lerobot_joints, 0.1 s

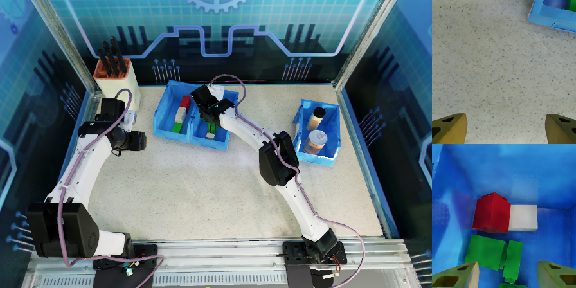R joints 39 144 130 -40 27 38, 532 16 96, 69 -4 -72, -13 -99 -7, 43. L joints -2 82 69 -51 -1 -2, 336 295 170, 42 0 -91, -1 -100 0, 54. Camera -118 22 918, 51 -2 -86, -2 -100 1
{"right_j1.pos": 38.7, "right_j2.pos": 144.4, "right_j3.pos": 130.3, "right_j4.pos": -40.0, "right_j5.pos": 27.3, "right_j6.pos": 38.1, "right_grip.pos": 44, "left_j1.pos": -2.2, "left_j2.pos": 81.8, "left_j3.pos": 68.7, "left_j4.pos": -51.2, "left_j5.pos": -0.6, "left_j6.pos": -2.2, "left_grip.pos": 55}

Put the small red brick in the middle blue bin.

{"right_j1.pos": 37.7, "right_j2.pos": 135.0, "right_j3.pos": 127.2, "right_j4.pos": -47.9, "right_j5.pos": 25.2, "right_j6.pos": 36.9, "right_grip.pos": 44, "left_j1.pos": -2.2, "left_j2.pos": 81.8, "left_j3.pos": 68.7, "left_j4.pos": -51.2, "left_j5.pos": -0.6, "left_j6.pos": -2.2, "left_grip.pos": 56}
